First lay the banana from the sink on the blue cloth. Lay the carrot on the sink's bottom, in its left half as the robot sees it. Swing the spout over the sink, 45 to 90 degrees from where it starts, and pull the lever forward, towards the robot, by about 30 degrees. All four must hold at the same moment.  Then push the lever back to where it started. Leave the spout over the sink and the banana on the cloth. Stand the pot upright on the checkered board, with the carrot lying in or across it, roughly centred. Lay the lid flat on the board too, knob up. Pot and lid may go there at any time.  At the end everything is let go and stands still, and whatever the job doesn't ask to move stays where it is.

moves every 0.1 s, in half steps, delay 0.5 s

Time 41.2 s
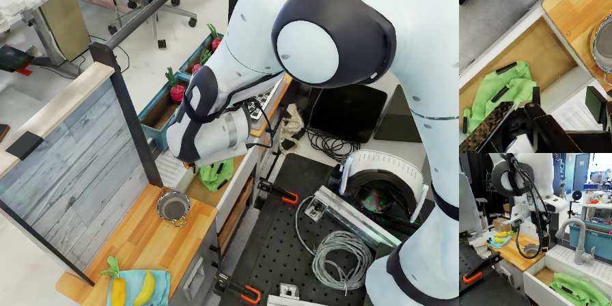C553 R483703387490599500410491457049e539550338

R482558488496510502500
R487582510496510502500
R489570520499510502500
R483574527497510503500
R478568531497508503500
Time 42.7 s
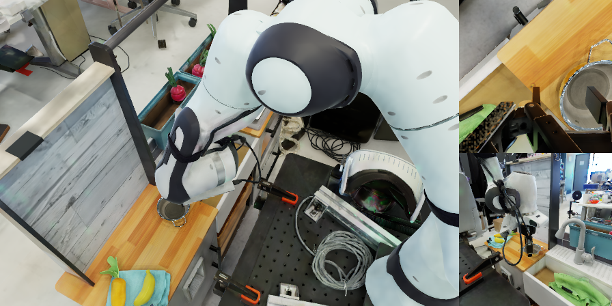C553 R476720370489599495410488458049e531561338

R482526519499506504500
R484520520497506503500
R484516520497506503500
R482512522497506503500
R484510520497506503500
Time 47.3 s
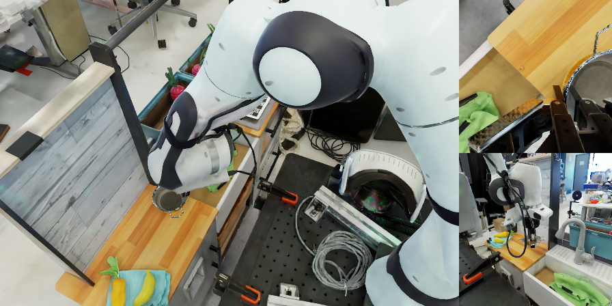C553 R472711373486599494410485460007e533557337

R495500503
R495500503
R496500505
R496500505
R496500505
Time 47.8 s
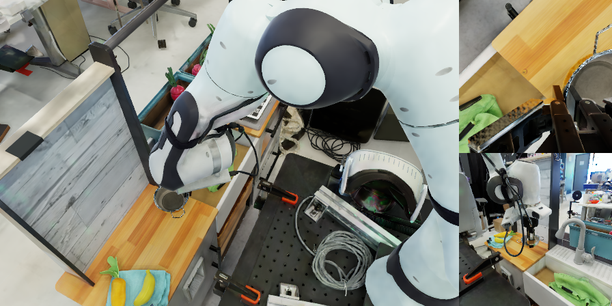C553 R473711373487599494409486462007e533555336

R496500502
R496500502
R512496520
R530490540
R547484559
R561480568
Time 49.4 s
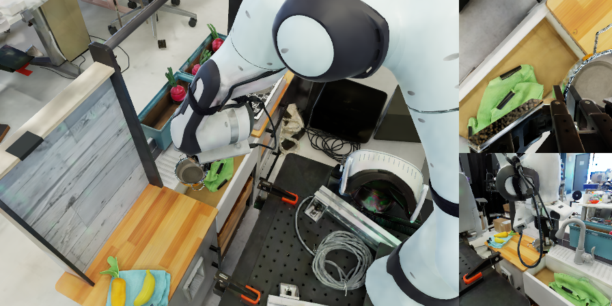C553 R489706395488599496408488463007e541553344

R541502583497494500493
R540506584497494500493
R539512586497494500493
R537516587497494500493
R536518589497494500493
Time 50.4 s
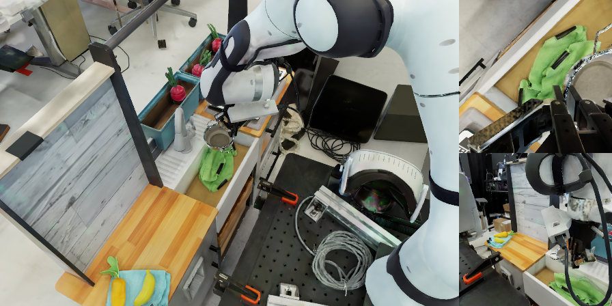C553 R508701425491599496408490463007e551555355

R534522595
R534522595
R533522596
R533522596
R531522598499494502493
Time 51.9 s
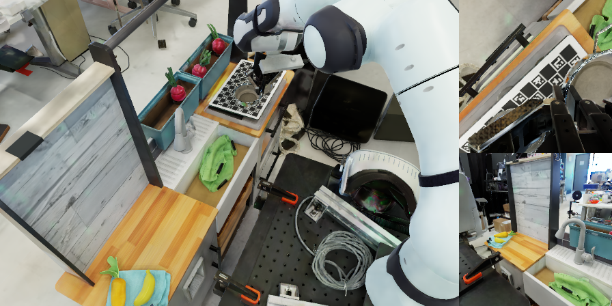C553 R530701471492600495408491463007e562579373

R496548512
R495542509
R496532507
R499530507
R499532507
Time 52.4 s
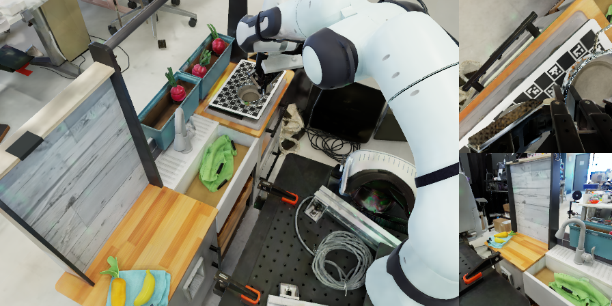C553 R532707476493600494408491462007e563589376

R501532506
R501528506
R499524504
R499520504
R499516504
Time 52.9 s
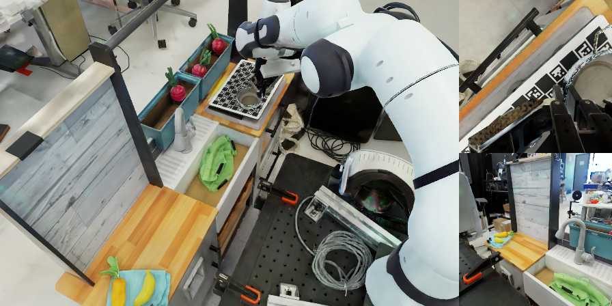C553 R532711477493600495408492461007e563594376

R500516503
R500516503
R499512502
R494506501
R493502499
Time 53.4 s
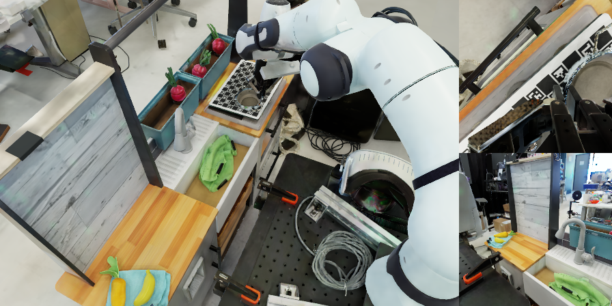C553 R532712477493600495408492461007e564596377

R494502498
R495502496
R497502497
hold
hold
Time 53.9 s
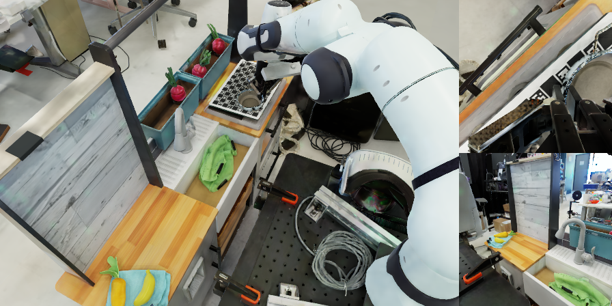C553 R532714478492600494408491461007e565598377

hold
R498502499500500500519
R498502499500500500519
R498502499500500500518
R500498500500500500509
R500496503
R500494503
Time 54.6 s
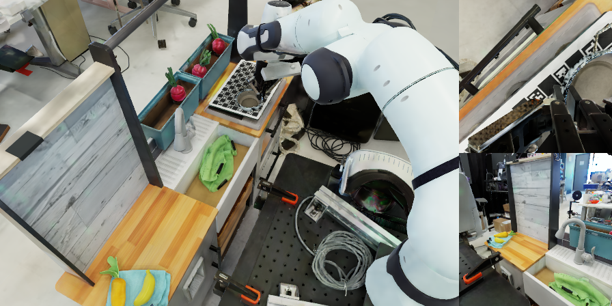C553 R532714478492599494409490461008e565599377

R500494503
R500496503
R502496501
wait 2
R504472501
R506446502
R495434478500502500500
R483432448500502500500
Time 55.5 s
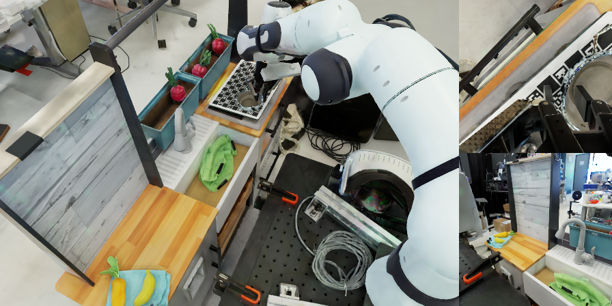C553 R531714478491599494409490461026e565597377

R480444427
R470464404500502497500
R466480390501502496500
R467490383503504497500
R468492378503506497506
R469490379503508497506
R471488381503508497500
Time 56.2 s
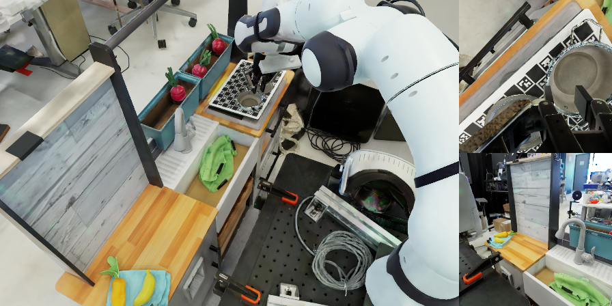C553 R527704475490599496409489461026e562587375

R469486382503508497500
R467486383503506497500
R467486385503506497500
R466486387503508500500
R466486387503508500500
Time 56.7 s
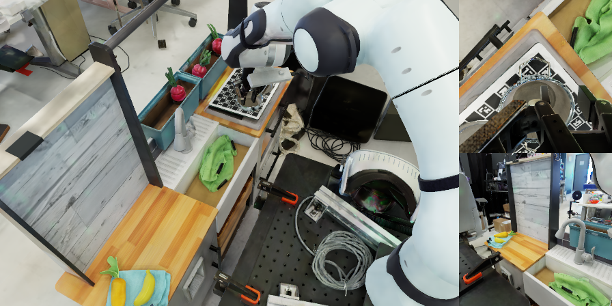C553 R518705459490600499408491461033e555574368

R466488390503508500500
R466486390504506498506
R465486391506506499506
R465486391506506499505
R465486391504508501500
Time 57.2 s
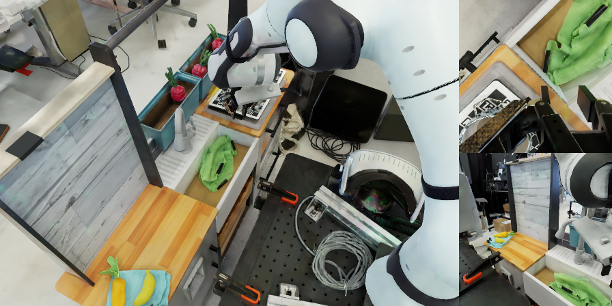C553 R509705442491600501408492462033e549565361

R466486393503508500500
R468486394503506500500
R467484395504506498500
R467484395506506499500
R467484398506508499500
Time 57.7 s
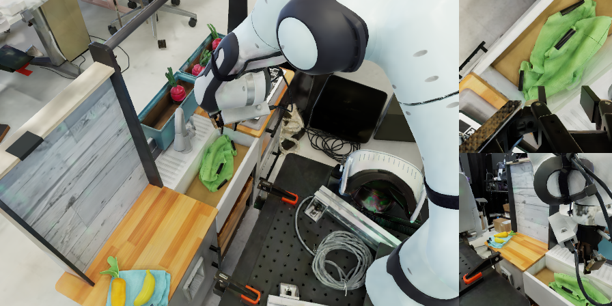C553 R500705426491599505407493463039e544559353

R471484399506508499506
R473484400506506499506
R475484405506506499500
R473484406506506499500
R473482406507508498500
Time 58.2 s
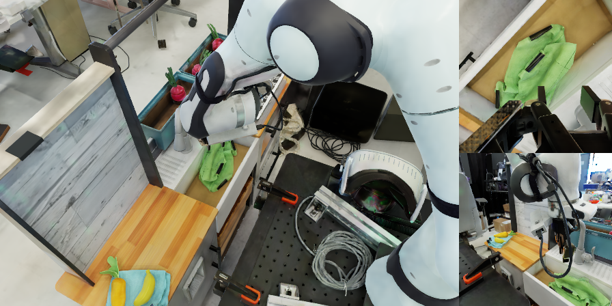C553 R491705409491599507407494465039e539555344

R474482409507508498500
R473482406507506498500
R472482408506506499500
R474484409506506499500
R474482412506508499506
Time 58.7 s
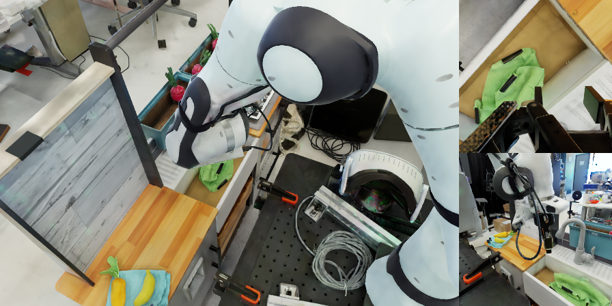C553 R482705392490599509406494466045e534553334

R474482412507508501506
R474482412507506501505
R472484410507506501500
R472484410506506499500
R474484415506508499500
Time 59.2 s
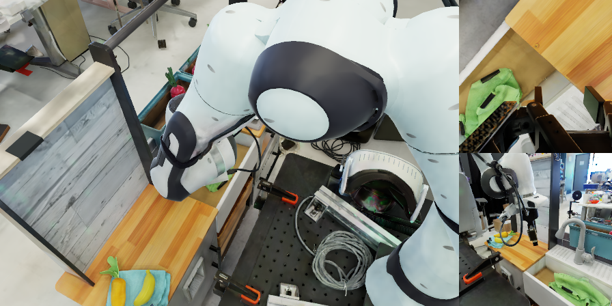C553 R473704376491599512406496467047e529552321

R474486415506508499500
R474490415507508498500
R474492415505506497500
R473496416505506497506
R469498418505506497506
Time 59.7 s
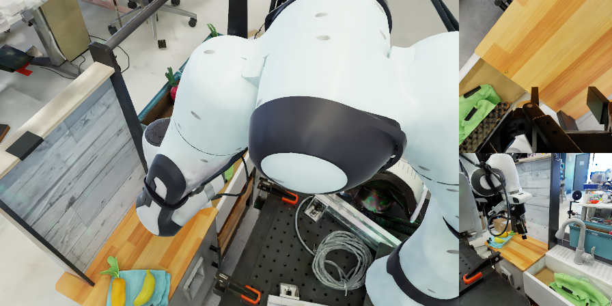C553 R464702359490598516405496468052e527551307

R465498423505506497500
R461498424507506498500
R459500423507506498500
R458500425508506496500
R458500425508506496500
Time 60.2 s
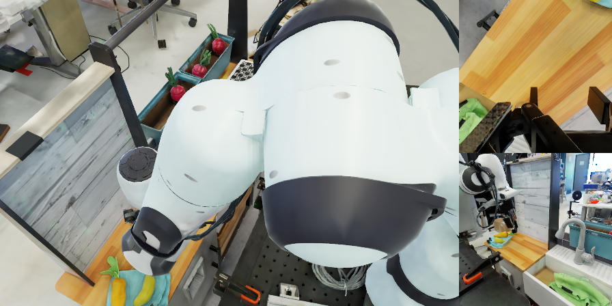C553 R457699342490598519405496470058e527552293

R455500425508506496500
R456500428510504498500
R456500428510504498500
R457502429511504496500
R456502431511506496500
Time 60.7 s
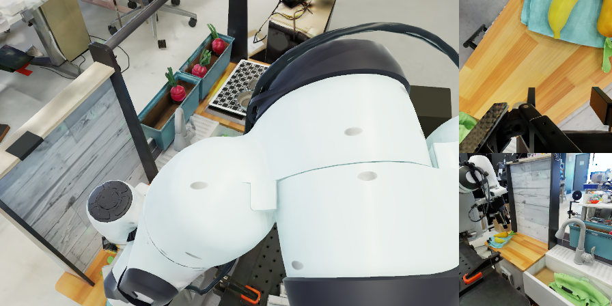C553 R449698326491597520404497472058e527554280

R453506431513506497511
R452510432513506497511
R460534457513506497508
R468554482513506497500
R482576519513504497500
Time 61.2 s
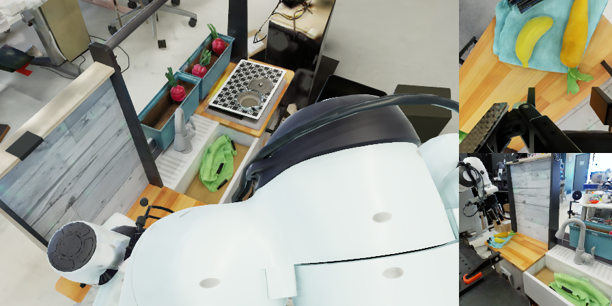C553 R440697309491597523404497474058e529559270

R490588544511504499500
R495590550508504499500
R492582545
R490566531
R488554518
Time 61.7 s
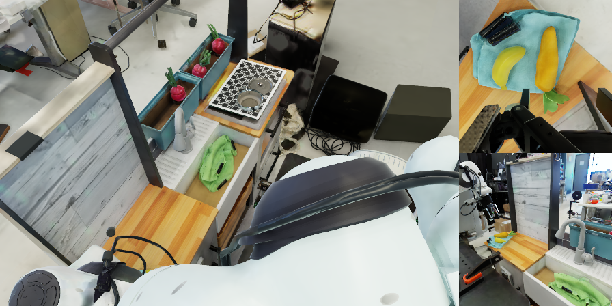C553 R434702299492596526403499476069e528566264

R488544508
R487540503
R489536501
R492530501
R492528501
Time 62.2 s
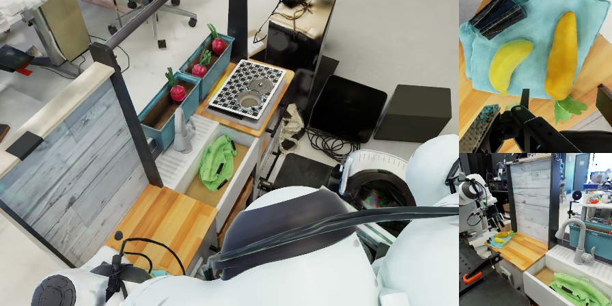C553 R435715308494595531403501476069e523577264

R492528501
R492528501
R492528501
R492524501
R493518499
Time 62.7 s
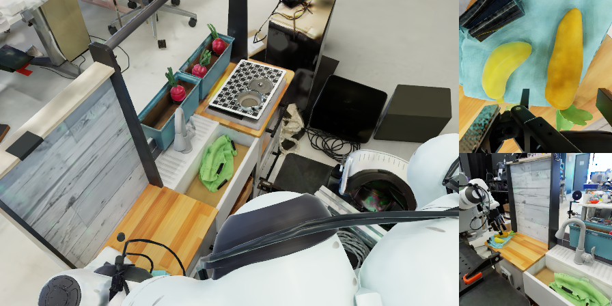C553 R434720309494595531403501476069e521581266

R494514498
R494512495
R495510493
R497510495
R497508497
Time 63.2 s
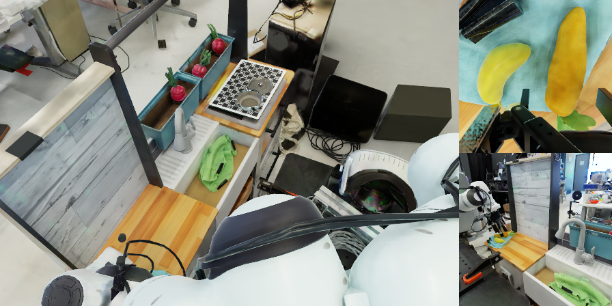C553 R434723310494595531403501476069e520584267

R498506499
hold
hold
hold
hold
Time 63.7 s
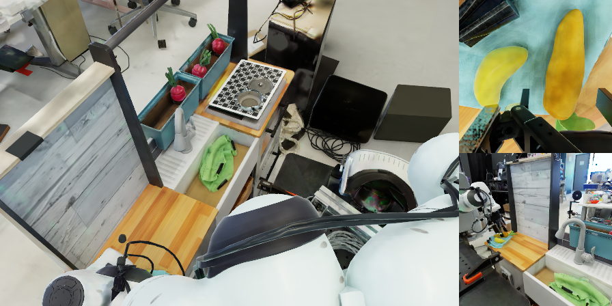C553 R433724310493595530403500477069e520584267

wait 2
R502498501501498498460
R502498501501498498460
R502498501501498498460
R502498501501498498460
R502498501501500498460
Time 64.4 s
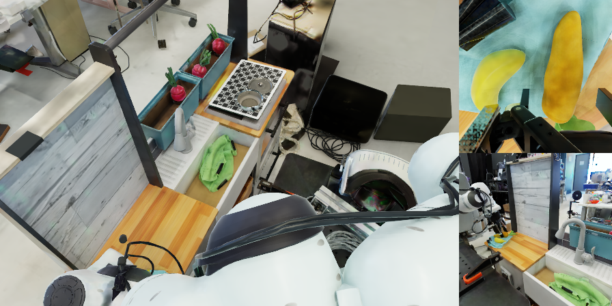C553 R433724310493595530403500477069e520585268

R502498501500500500462
R502498501500500500471
R502498501500500500476
R502498501500500500476
R502500501500500500476
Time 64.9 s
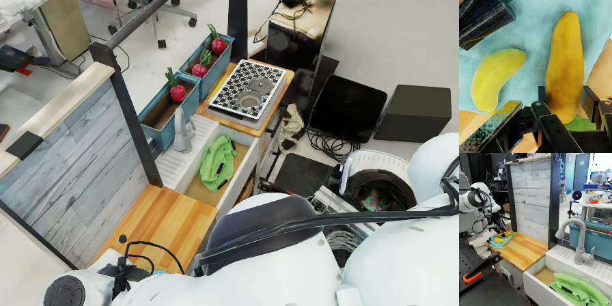C553 R433724310493595530403500477029e520585268

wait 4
R502480501
R502460501
R502436501
R504418501
R511414499
R519418495
R525440495499500494490
R528462494499500494490
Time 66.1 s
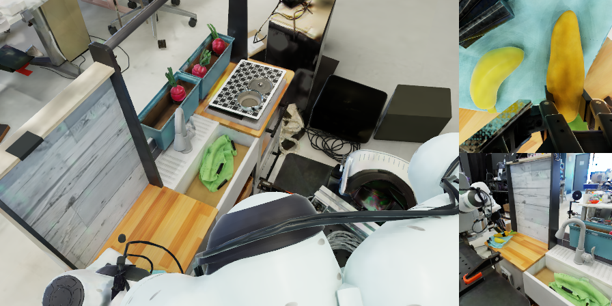C553 R432722310492595530403499477025e520583268

R527480496499498494490
R524488499501498493490
R521490499502498494490
R517488498
R513488497
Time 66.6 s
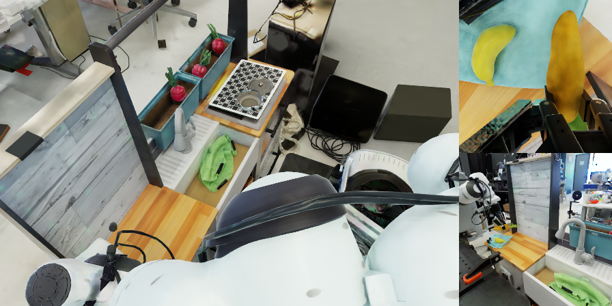C553 R430711310491595530403497478025e522576268

R510490498
R506492499
R503496500
hold
hold
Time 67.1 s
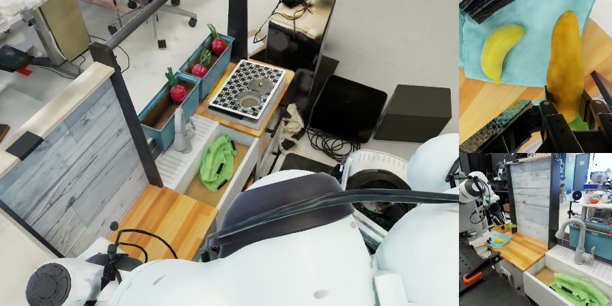C553 R432710310493595531403500477025e523574267

R497504500
R497504500
R497504500
R497504500
R497504500
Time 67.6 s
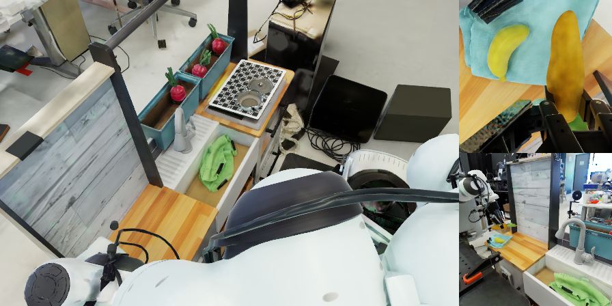C553 R433709310493595530403501477025e523572267

R497504500
R497504500
R510504519497500500490
R524504540494498501490
R538502562492498501490
R547500572490498502490
R551496570486498504490
R553492564486496504490
R554488560483496505490
R553488559483496505490
R553486559485496506490
R552486560486496504490
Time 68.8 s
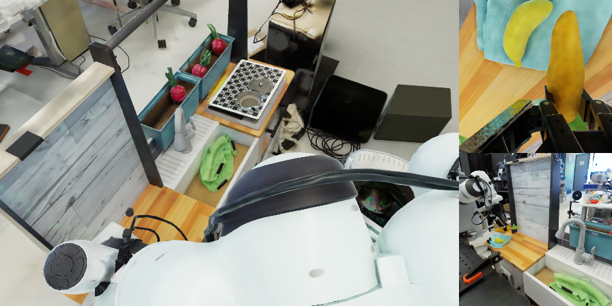C553 R440711322494595530403502476025e522570272

R552486560488496506490
R552488560488498506490
R552488560488498506490
R550488562488498506490
R548488565488496506490
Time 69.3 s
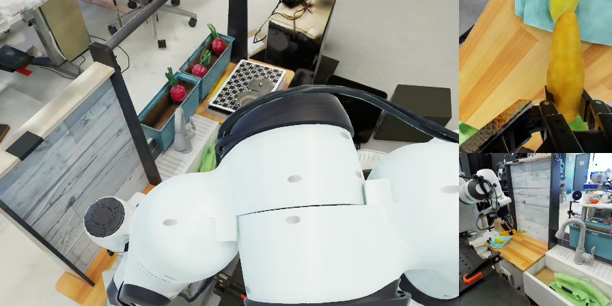C553 R450711336494597524404501473025e521564285

R547490566488496506490
R545492568489498507490
R544492569489498507490
R544494569491498505490
R541496570491496505490
